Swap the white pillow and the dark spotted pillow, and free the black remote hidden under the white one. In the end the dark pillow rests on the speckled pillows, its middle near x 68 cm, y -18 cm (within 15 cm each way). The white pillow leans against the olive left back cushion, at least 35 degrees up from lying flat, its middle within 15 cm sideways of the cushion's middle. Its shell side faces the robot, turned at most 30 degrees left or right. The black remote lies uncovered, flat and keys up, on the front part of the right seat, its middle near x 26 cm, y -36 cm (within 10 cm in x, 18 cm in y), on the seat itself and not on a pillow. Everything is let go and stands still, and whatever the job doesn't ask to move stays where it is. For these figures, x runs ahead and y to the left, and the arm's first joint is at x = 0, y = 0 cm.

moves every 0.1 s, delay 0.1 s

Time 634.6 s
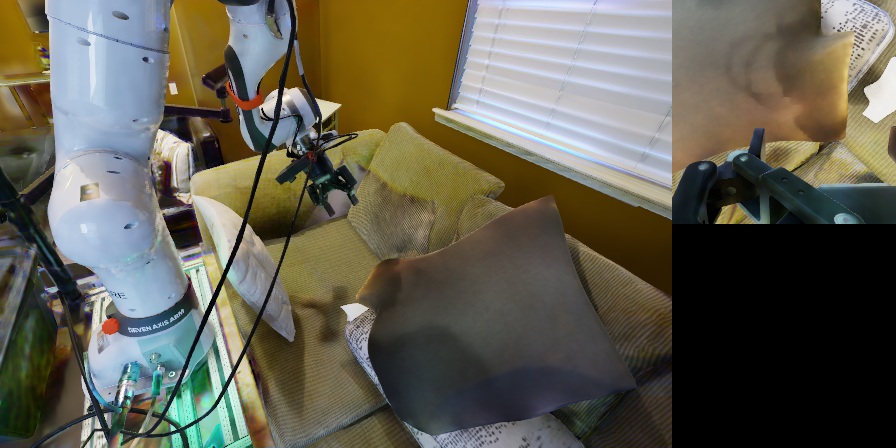C536 R507625429551578463432563537088e454489372

R473446494511480516500
R473447496512479515500
R470451498511478513500
R468455499511478511500
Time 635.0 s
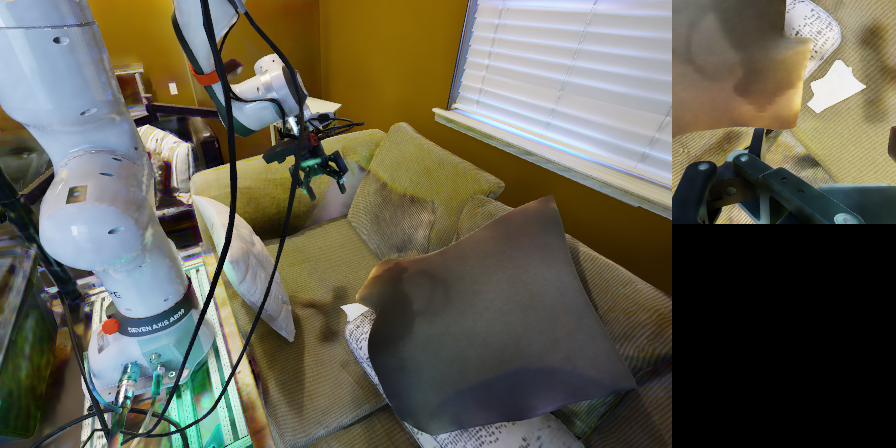C536 R496614427537590479414542529088e433479358

R465463502507476508500
R461469505505475505500
R468477507503479503500
R466484509502479502500
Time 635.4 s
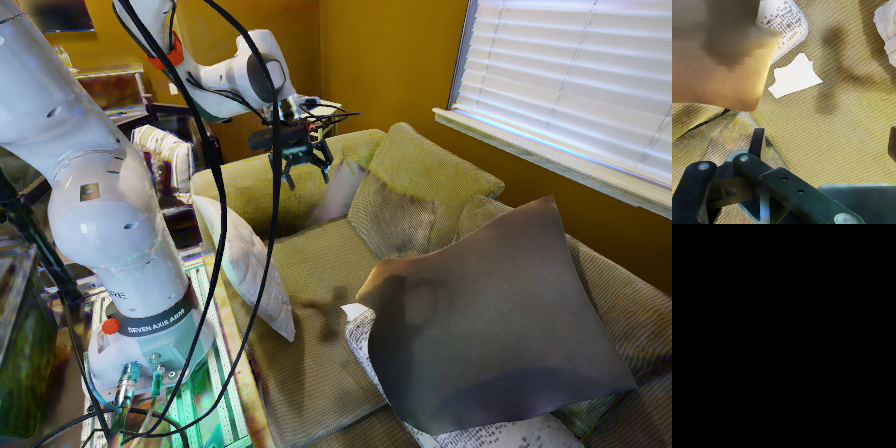C536 R484605425530595491406531512088e415477348

R464489511501478503500
R467491512501480503500
R464491512501480504500
R461491512501479504500
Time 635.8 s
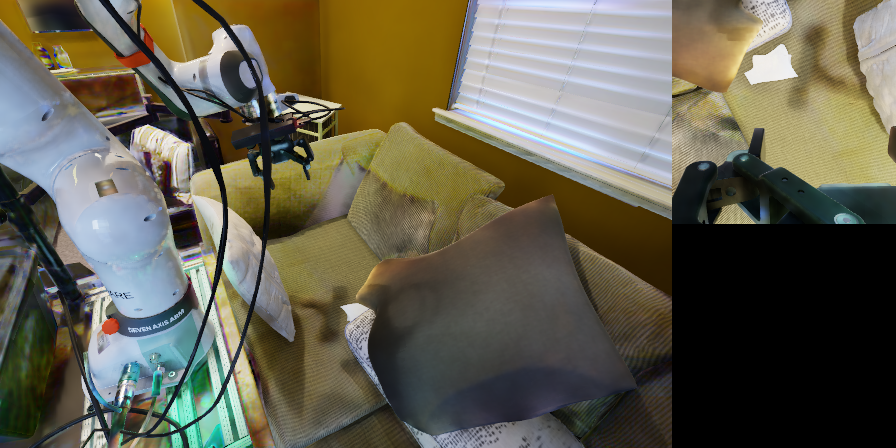C536 R472604425527596495404527494088e409477340

R465491512501481504500
R462491512501480504500
R459491511500479504500
R463491511500480504500
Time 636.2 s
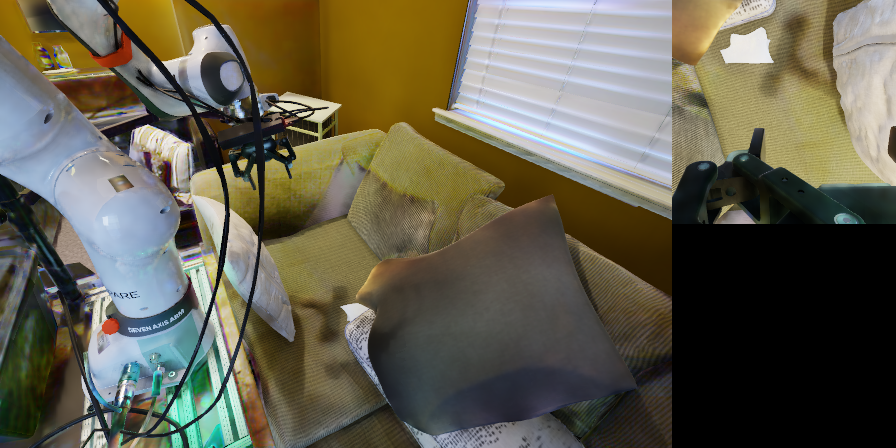C536 R460605426523597500406522476088e407478334

R461491511500480504500
R459490511500479504500
R462491511500481504500
R459493511499480504500e510500488
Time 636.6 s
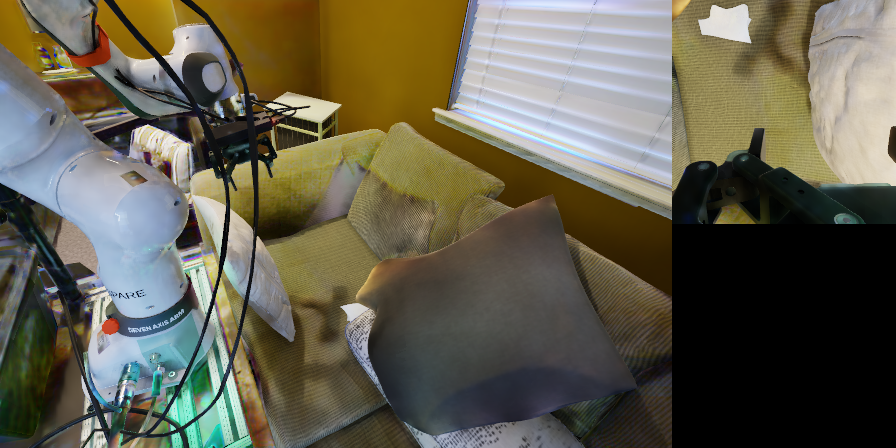C536 R448605427519598502411518458088e407479329

R460495510499480504500
R463496511500481504500
R470501510501487503500
R477504510502492501500
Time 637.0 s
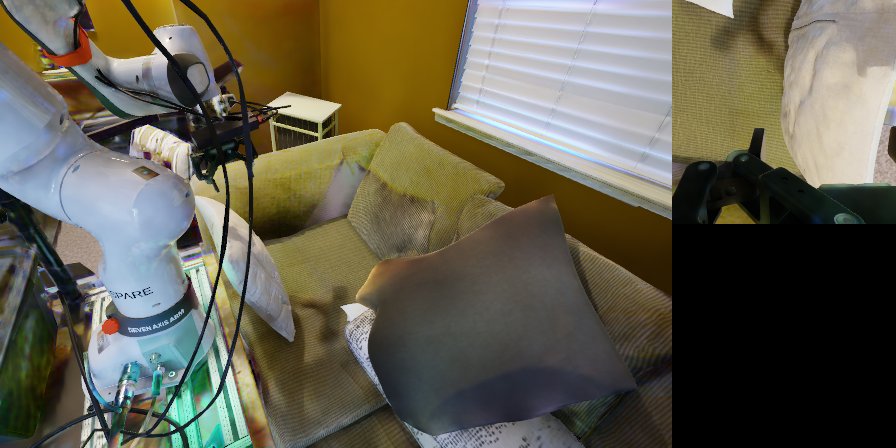C536 R437606427515599503419514443088e409479326

R483506511502495500500
R485507513503497500500
R486506514503498500500
R486506515503499500500
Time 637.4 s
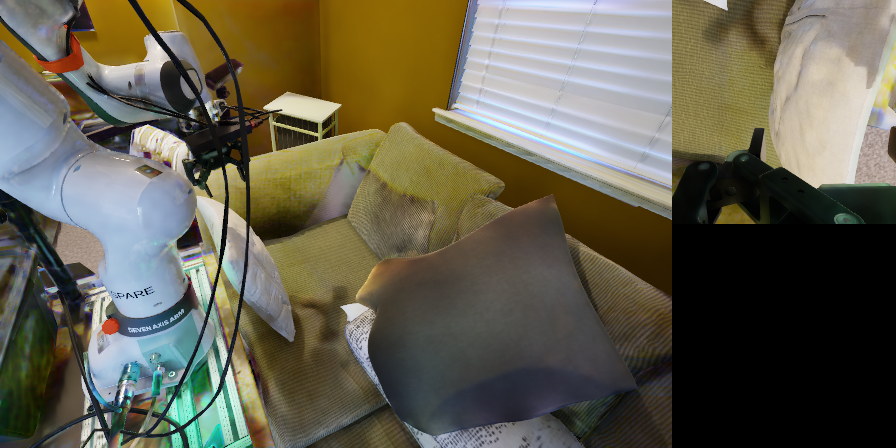C536 R433609426515599504422514439088e410479326

R486505515503500500500
R486504516503500500500
R486504516503500500500
R487503516503500500500
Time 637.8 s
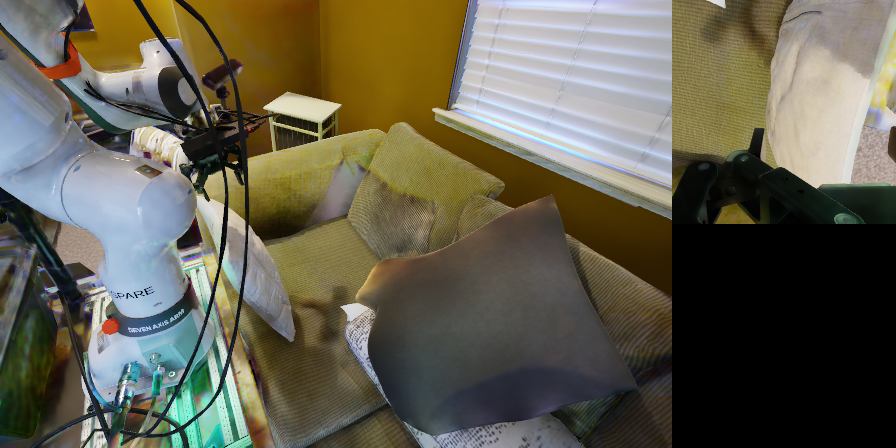C536 R431611425516599504422515439088e410478327

R489501516503500500500
R491499516503500500500
R492498517503500500500
R493497517503499501500
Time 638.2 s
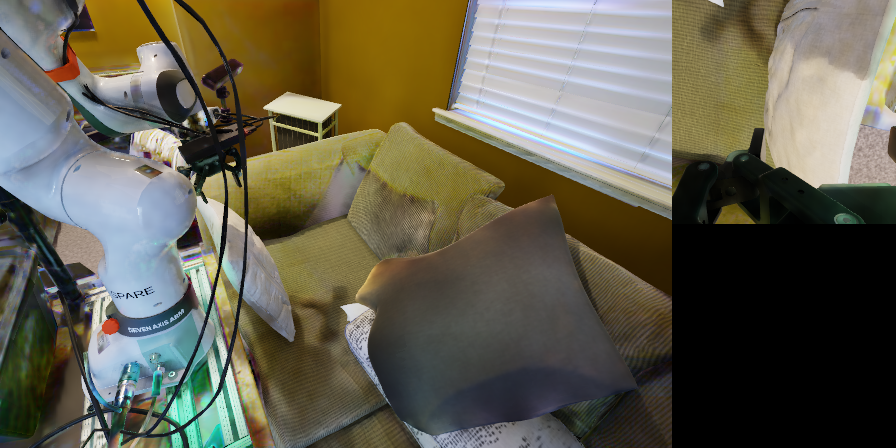C536 R430612425516599504422516439088e410478328

R493497516503499501500
R494497514
R495498511
R497498508
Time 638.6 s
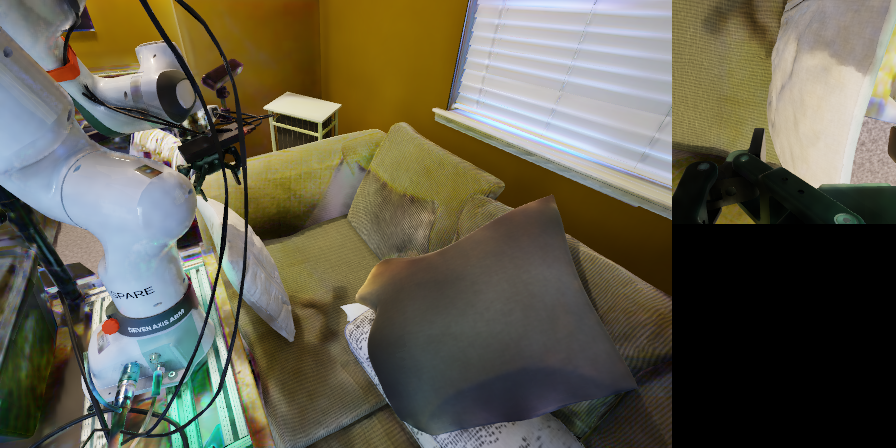C536 R429612428516598507422517439088e410478329

R499499504
hold
hold
R502499499
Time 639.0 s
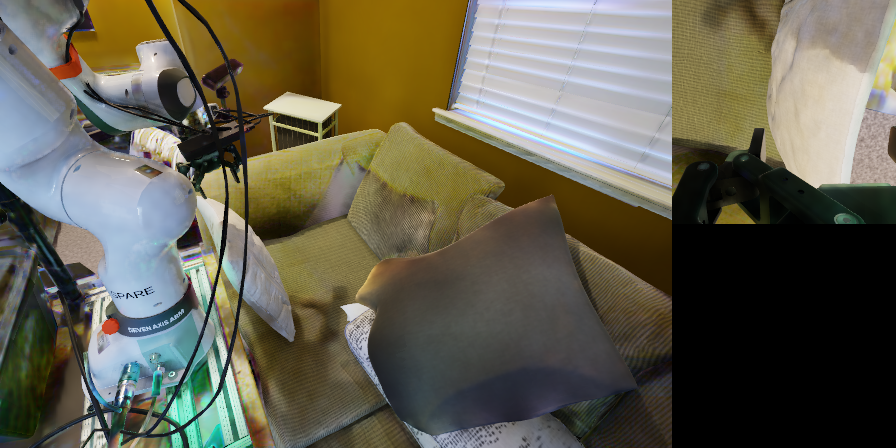C536 R427612430515599507422516439088e410478331

R502499499
R502499499
R502499499
R502499499
R502499499
R502499499
R502499499
R502499499
R502499499
R502499499
R502499499
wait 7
R492513496501501498500
R483525494502502497500
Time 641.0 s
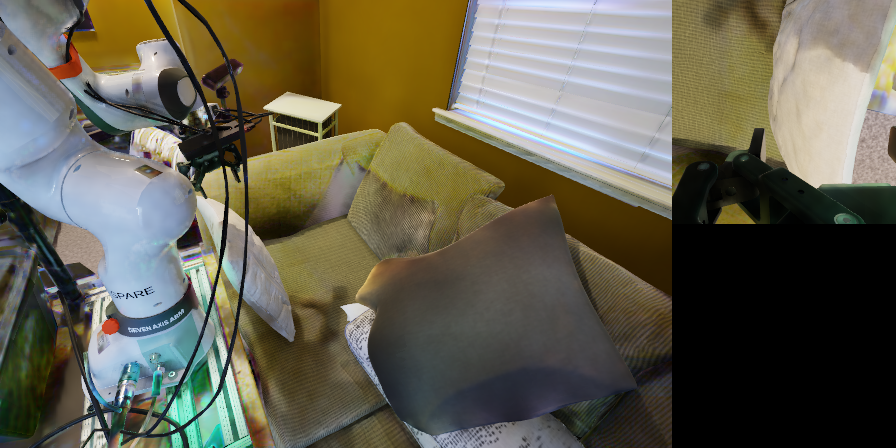C536 R428612430516599507422517439088e410478331

R482525495502502498500
R479533496503502498500
R480537499503502499500
R483533501503501500500
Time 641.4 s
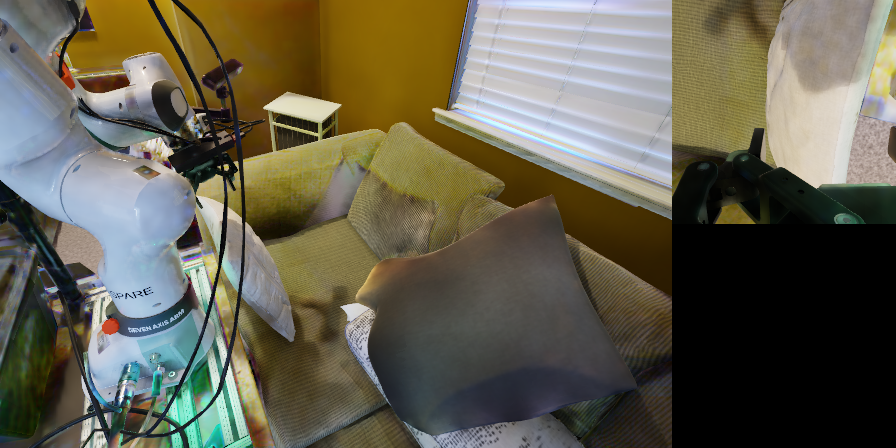C536 R425617427521597508422522441088e409478334

R486534503501501503500
R490531506501501504500
R492530507501501504500
R490523507500500505500
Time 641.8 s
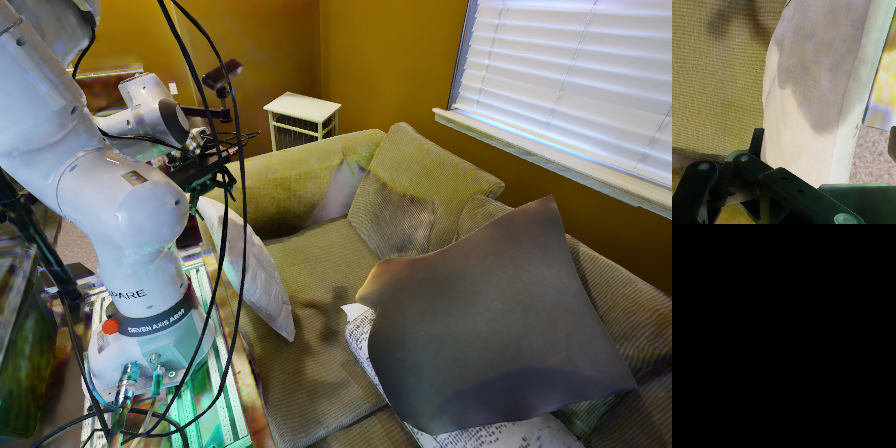C536 R425626426525596510423526442088e408478343

R487520509500500506500
R486516511501500506500
R486515512502500506500
R485514511501501506500e533501532
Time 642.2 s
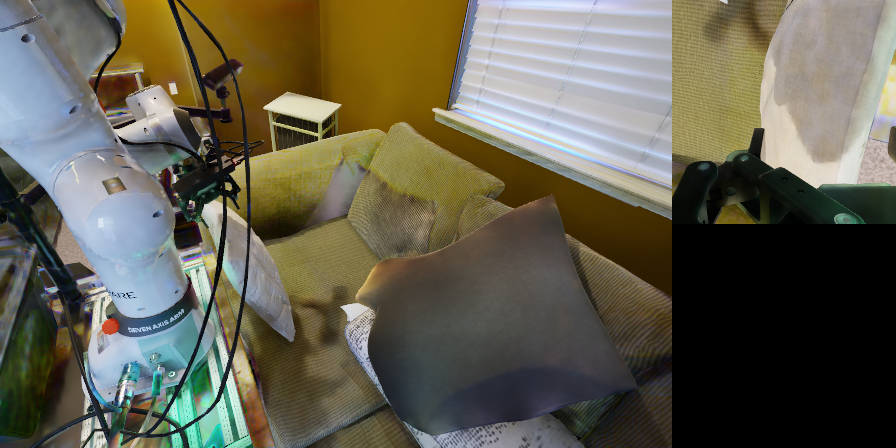C536 R426631426525596509423526441088e411478351

R485513511501501507500
R484513511501501507500
R485513511501501507500
R486510510500501506500
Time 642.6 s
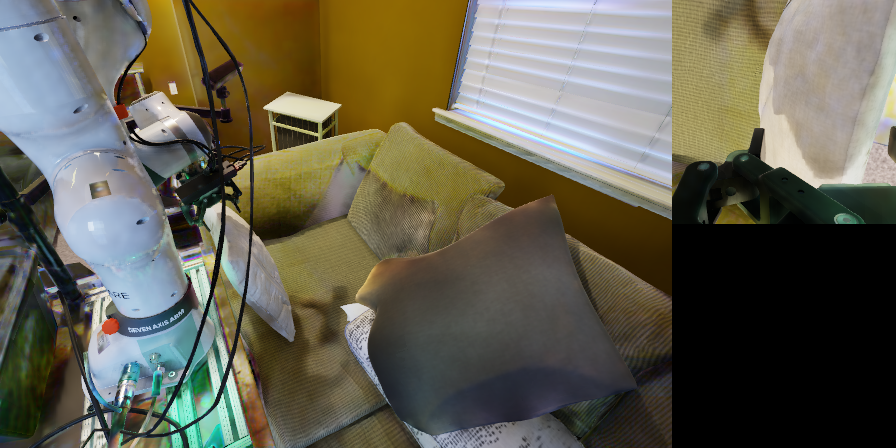C536 R426634426525596510423526441088e417478357

R485507510500501506460
R485504510500501505460
R487502509501501504460
R488502508501501504460
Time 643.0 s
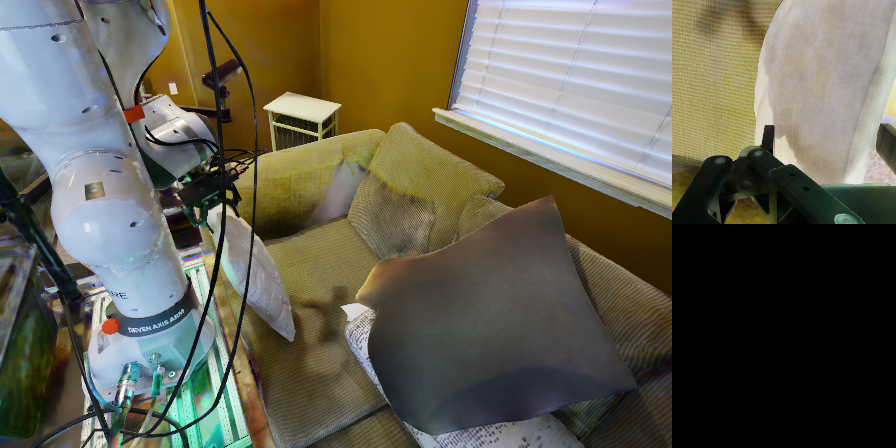C536 R426636427523597510423524442071e423478361

R489501507500501504460
R489502507500501504460
R489502507500501504460
R490502507500501504460
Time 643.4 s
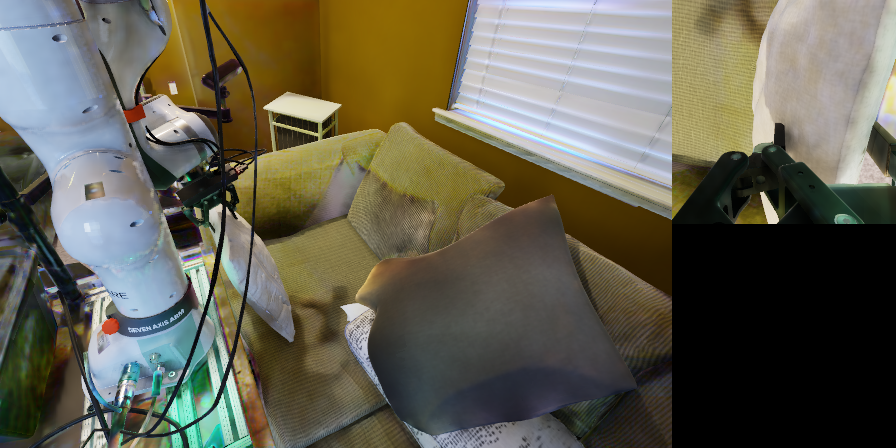C536 R425636427523597510422525442061e423478361

R490502507500501504460
R490502507500501504490
R490502507500501504490
R490502507500501504490
R490502507500501504490
R490502507500501504490
R490502507500501504490
R490502507500501504490
R490502507500501504490
R490502507500501504490
R490502507500501504490
R490502507500501504490
R490502507500501504490
R500491511500502507490
R510480514500502510490
R520470518500503512490e476495467
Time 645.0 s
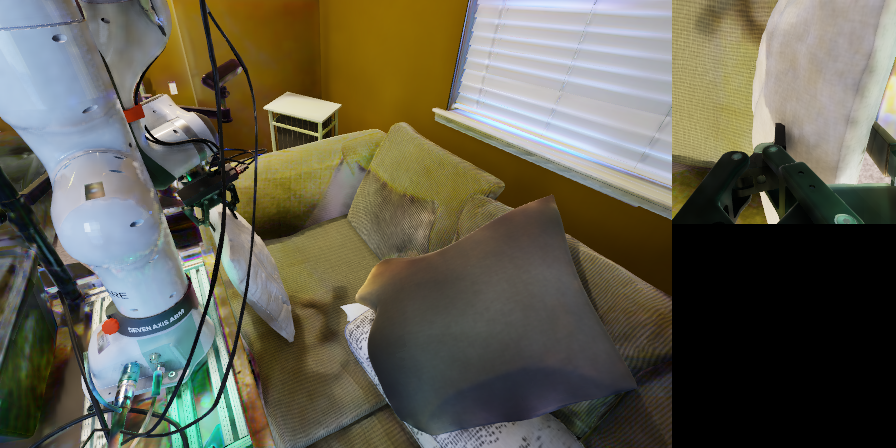C536 R426635427522597509422523442060e423478360

R527462520502502513490e478494461
R533459523503500512490e485495462
R538457527504499510490e492495467
R536459528504498508490
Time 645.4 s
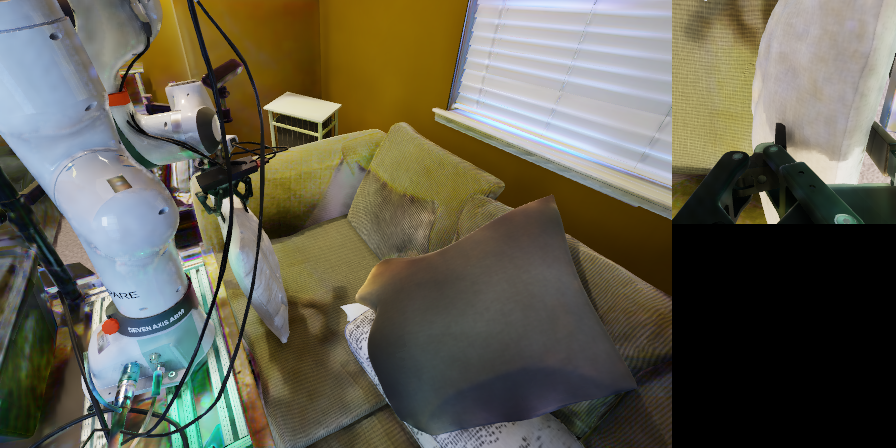C536 R434630430511599505417512446060e420477355

R533466528503498507490
R531473529502498506490
R532477529501498507490
R522483525501498506490
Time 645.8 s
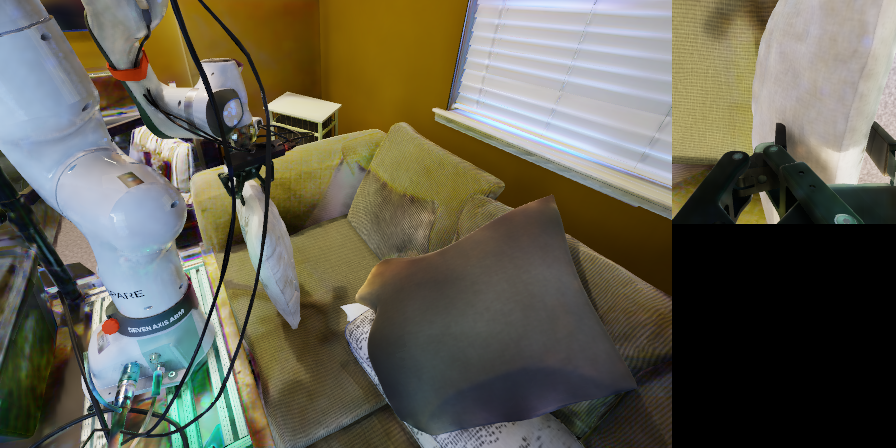C536 R447620436506600506416509447060e420477350

R523485528501499506490
R525487531501499507490
R531487534500499508490
R525491530501499507490
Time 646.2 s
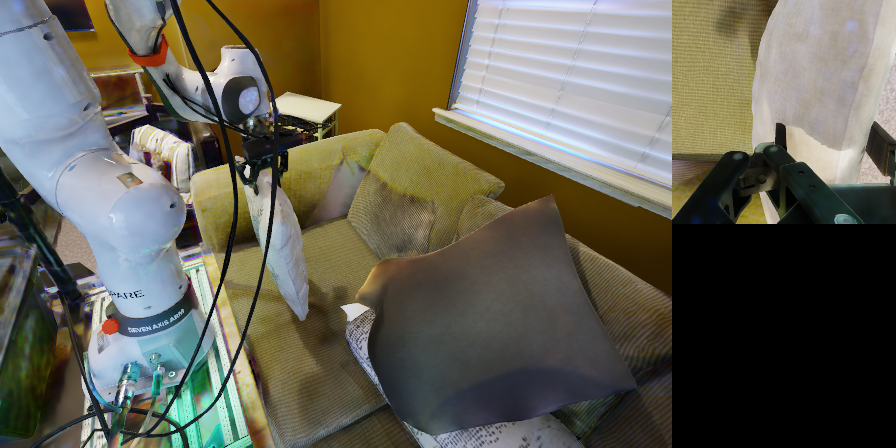C536 R456615440503600506416506447060e423477351

R526494535501499506490
R525496539501499506490
R528496543501498506490
R523498537501498505490
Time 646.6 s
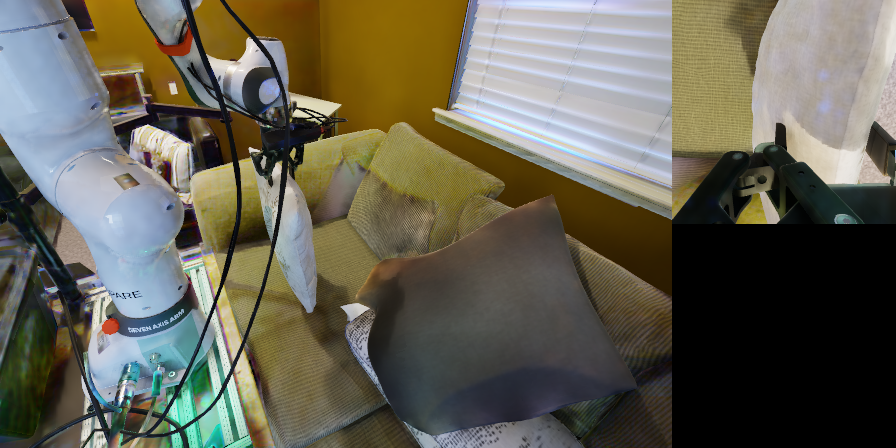C536 R464613447500600506415503448060e428477356

R524500540501498504490
R525502543500498503490
R528503548500497502490
R523503540
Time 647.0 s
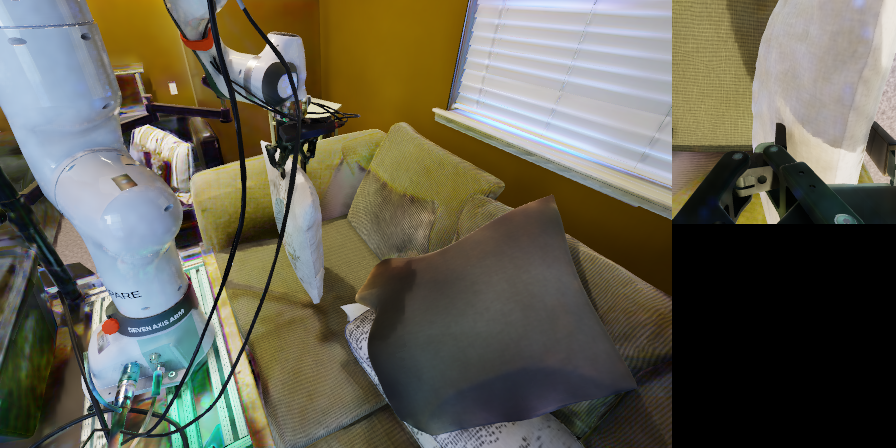C536 R472612455498600506415502448060e434479362

R525505541
R526506542
R530505547
R524504540
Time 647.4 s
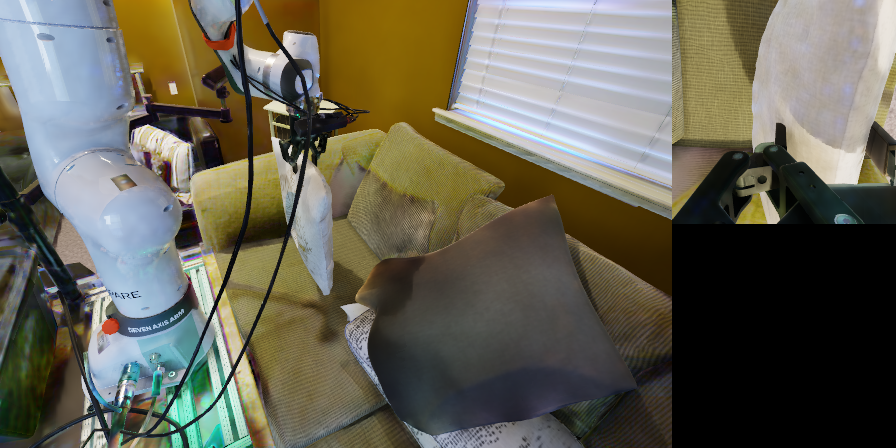C536 R479612464498600506415501447060e440483369

R527506540
R529507540
R534507543
R527506536
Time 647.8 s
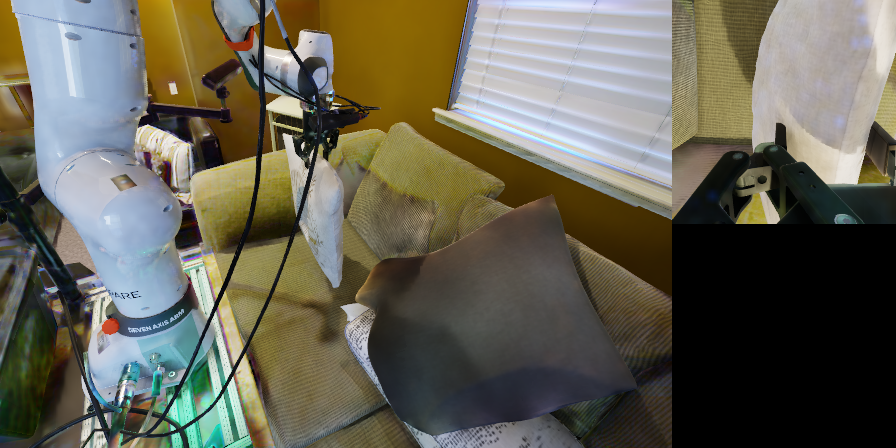C536 R487612473498600506415501447060e446487375

R529508536
R531509537500498501490
R536509539
R529508534
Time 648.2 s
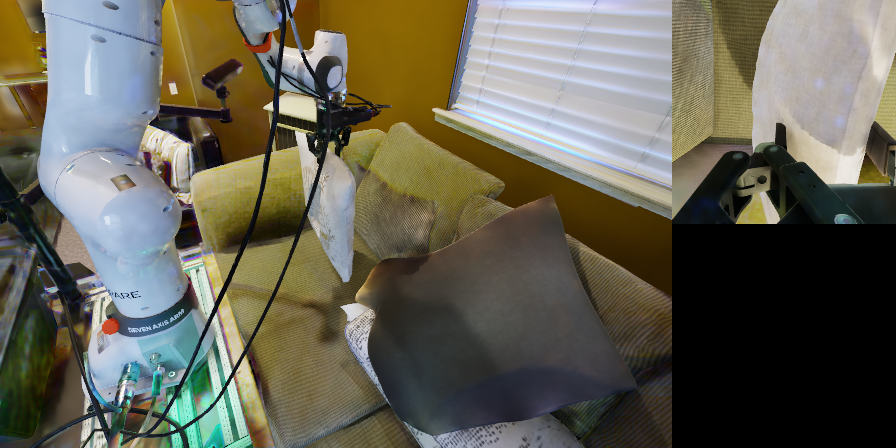C536 R496613480498600506415501448060e452492381

R530512534
R532516534501498501490
R533518534
R535524534501497501490
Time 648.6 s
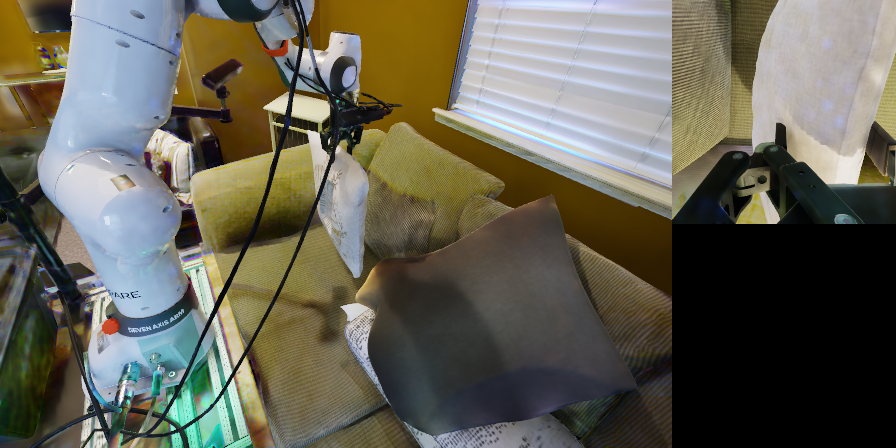C536 R506615487499600506414502448060e457499387

R535529534501497501490
R527526529501497501490
R527530528502497502490
R527533528502497502490
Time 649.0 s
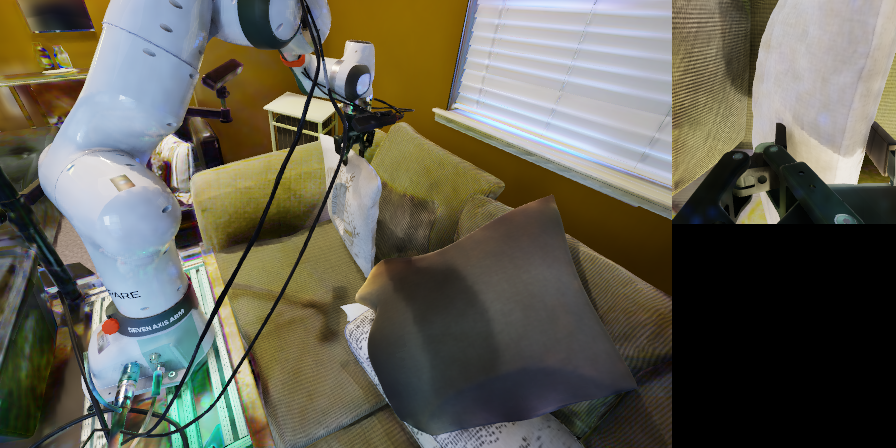C536 R515621493499600506414502448060e463507393

R522528524502497502490
R517526521502497502490
R512524519502497502490
R508523517502497502490
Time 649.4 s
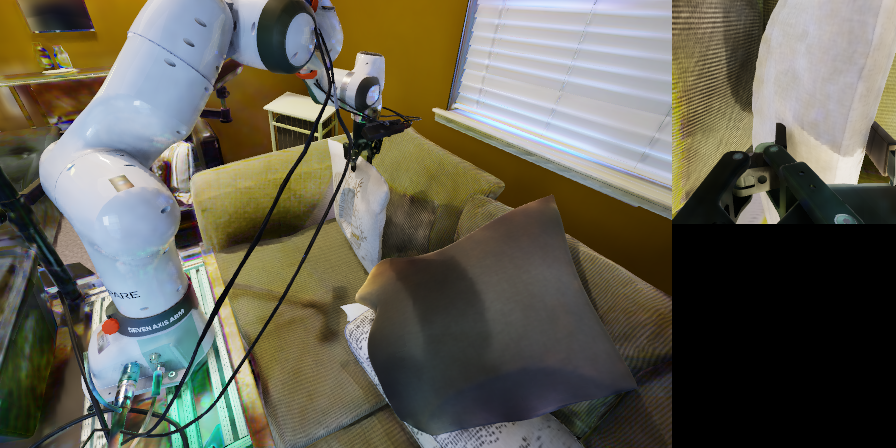C536 R522628496498600507414502448060e467516396

R505522515503497502490
R507522515504497502490
R510522517505497502490
R517520522509498503490
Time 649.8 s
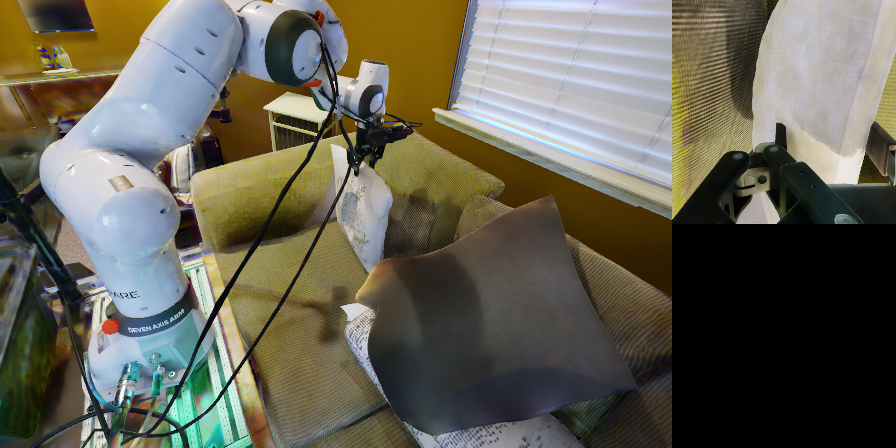C536 R525633497498600507415502448059e470521398

R523518527511498504490
R527519528513498505490
R530521529514498505490
R530524529514498505490
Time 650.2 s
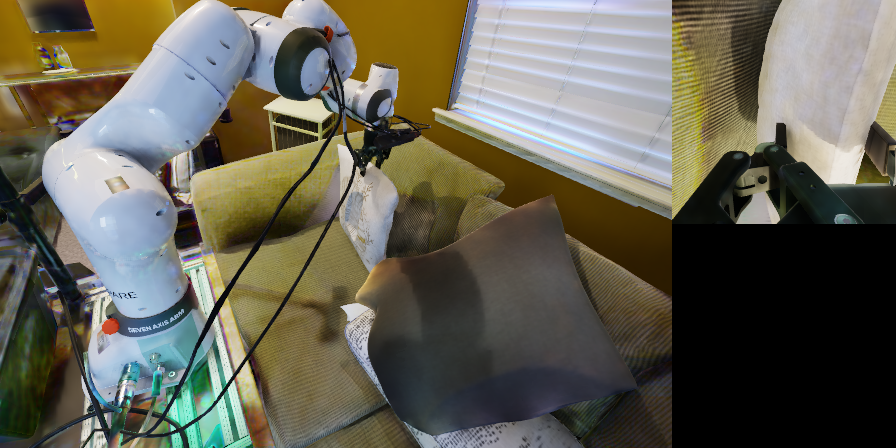C536 R531634501496599514415503448059e473526398

R528526528514497504490
R520526524511497503490
R518527521510497503490
R515528519509497503490
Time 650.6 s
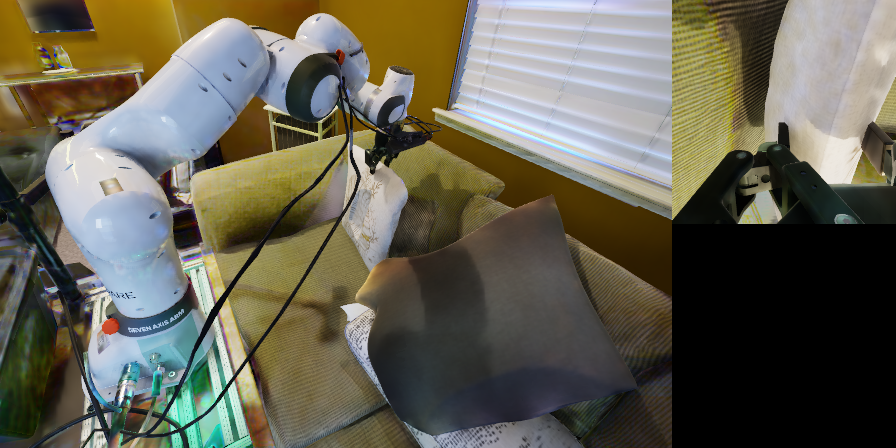C536 R539634506493597523414506449056e477533398

R513528518509498503460
R512528517508498502460
R509528515507498502460
R507528514506498502490
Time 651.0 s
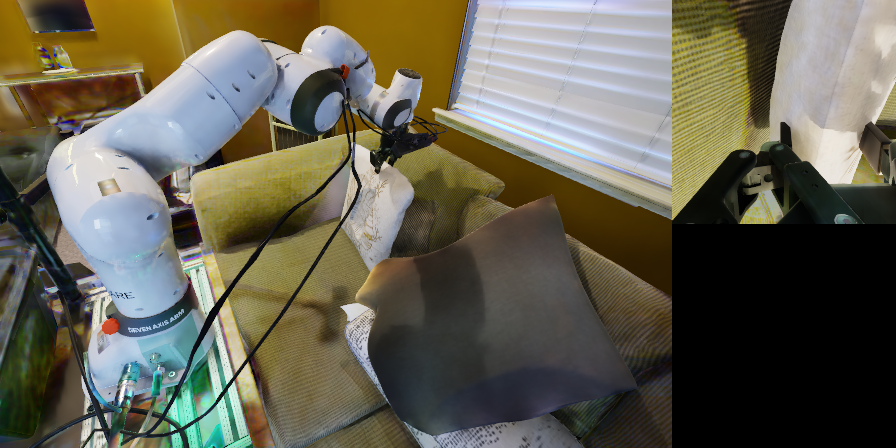C536 R543635508492596527415507448053e479538398

R505529513506499503490
R505529512506499503490
R505529512506499503490
R503528510506499503538
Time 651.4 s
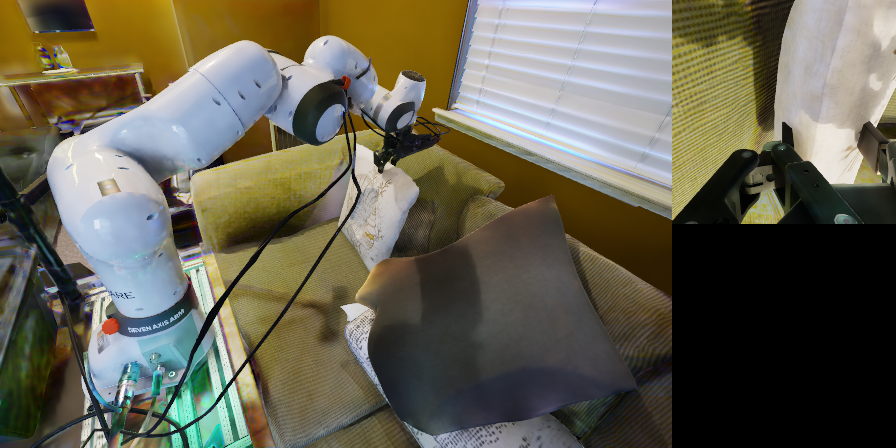C536 R545635510492595529415508448051e480543399

R501528508505499503538
R499527508505498502538
R498525508504498502530
R496519509504499502521
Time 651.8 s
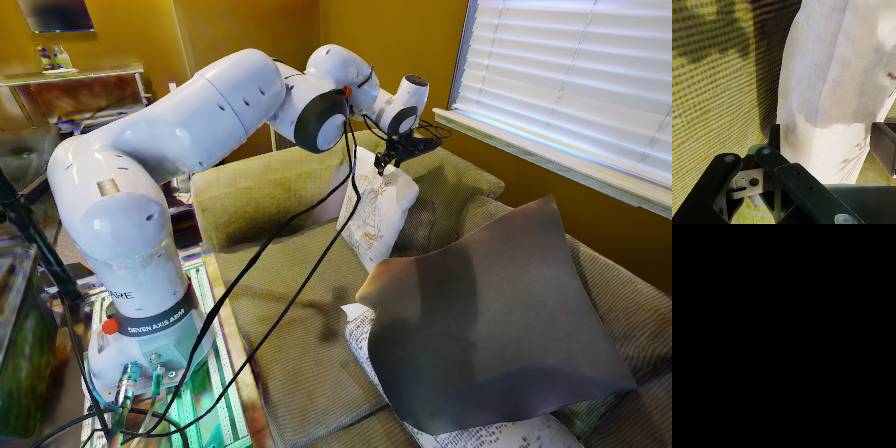C536 R547638510491595530415508448072e481546399

R495515510504499502512
R495512509504499502500
R496509506503499501500
R498504504
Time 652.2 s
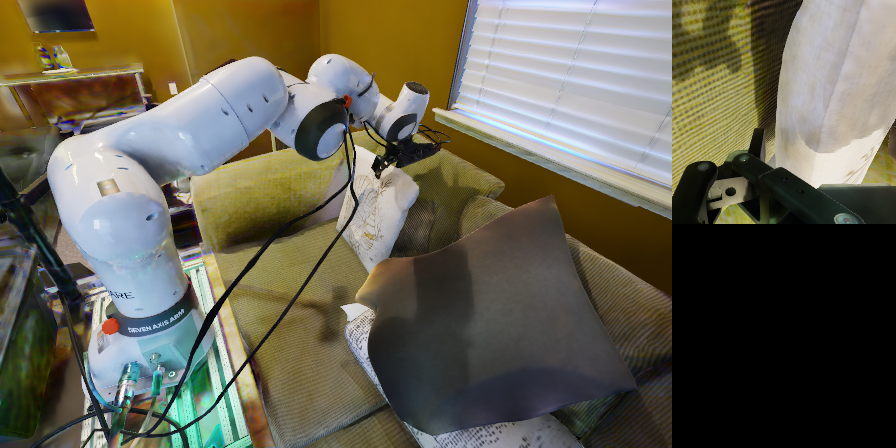C536 R546642512489594533415508448089e481550399

R499500502
R499498501
R499498499
R499499498
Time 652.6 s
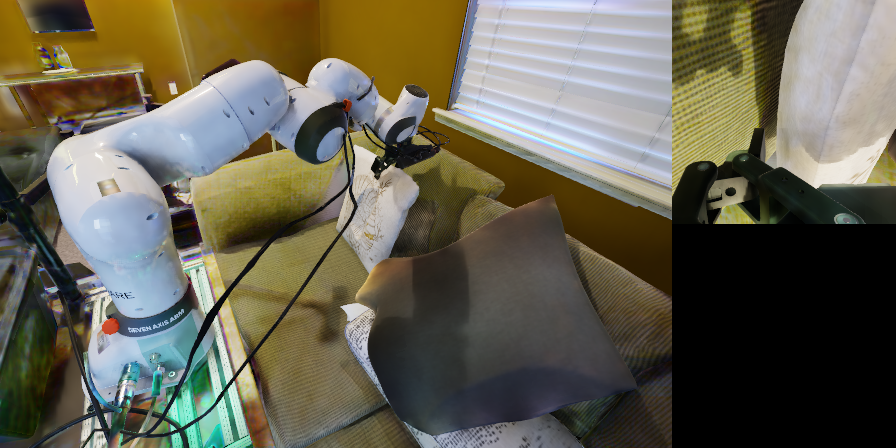C536 R546643513489593534415509448089e481551400

R499500498
R499500497
R500500497
R500500497
R499500497
R499500498
R499500498
R500500498
R500499498
R500499498
R500499498
R500499498
R500499498
R500499498
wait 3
